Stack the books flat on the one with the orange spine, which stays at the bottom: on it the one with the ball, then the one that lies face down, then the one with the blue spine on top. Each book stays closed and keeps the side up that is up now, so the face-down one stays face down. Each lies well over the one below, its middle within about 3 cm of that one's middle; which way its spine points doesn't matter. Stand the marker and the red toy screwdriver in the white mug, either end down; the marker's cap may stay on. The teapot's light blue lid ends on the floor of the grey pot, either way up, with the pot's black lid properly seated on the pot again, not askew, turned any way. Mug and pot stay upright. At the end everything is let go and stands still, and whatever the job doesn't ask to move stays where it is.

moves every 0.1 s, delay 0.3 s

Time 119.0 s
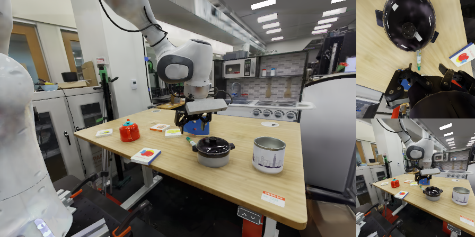C517 R511565403490596527404498473088e439426342

R505500506
R505499506
R504499506
R504499506
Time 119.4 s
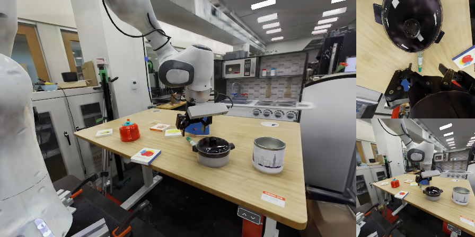C517 R511567404490596528404498472088e440427344

R504499506
R504499504
R504500503
R502500501
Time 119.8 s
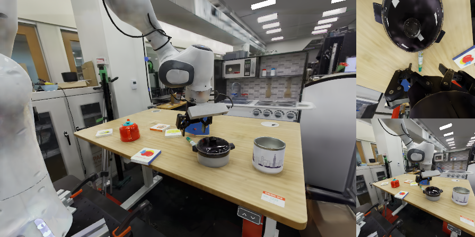C517 R511567405490595529404499472088e440428344

hold
hold
hold
hold
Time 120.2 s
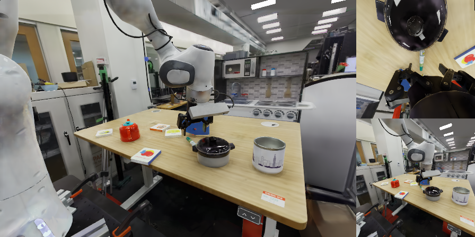C517 R512567405491595530404500472088e441428344

R500500500500500500460
R500500500500500500460
R500506500500499500460
R500511501500498500476
R501524502499497500492
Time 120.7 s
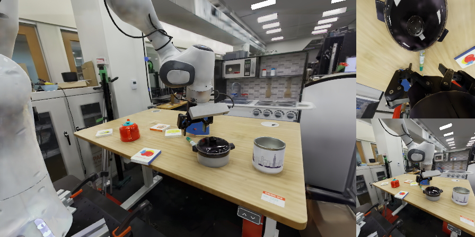C517 R512567405491595530404500472070e441428345

R502534504499496500500
R502536504499497500500
R503534504
R503526504
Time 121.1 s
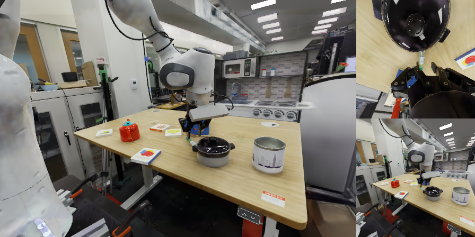C517 R512571406490595530405500469046e442430347

R503517504
R503509503
R502504502
R502500501
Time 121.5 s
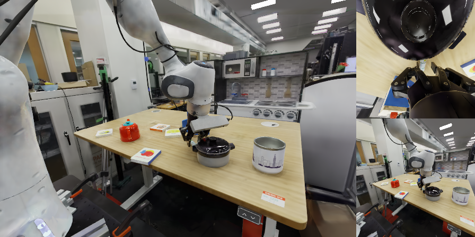C517 R512580406489595529405499468046e446434352

hold
hold
hold
hold
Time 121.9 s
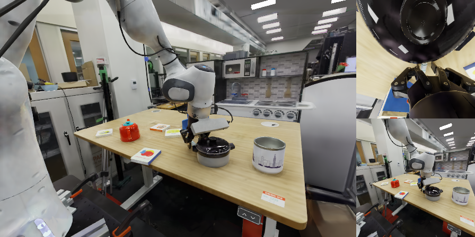C517 R512582407490595529405499468046e447435354

R500499500500500500460
R499499500500500500460
R499499500500500500460
R499499500500500500472
R498493501500500500480
R496488502500500500480
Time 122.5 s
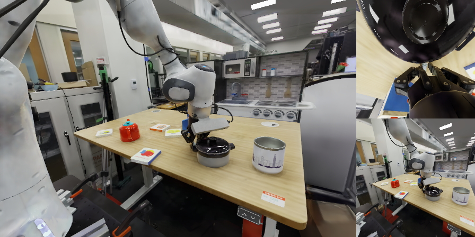C517 R512581407490595529405499468020e447435354

R495472502499500499480
R493457502498500499490
R501443493493500498490
R506435484489501497490
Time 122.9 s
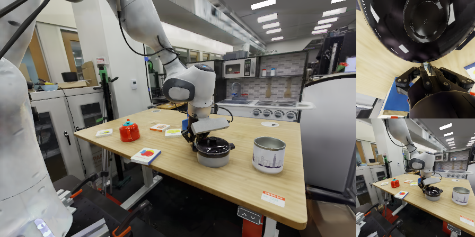C517 R513581407490595529405500468020e447435353

R518430468483501496490
R527429457479502495490
R538432449474502493490
R547436445471502492490
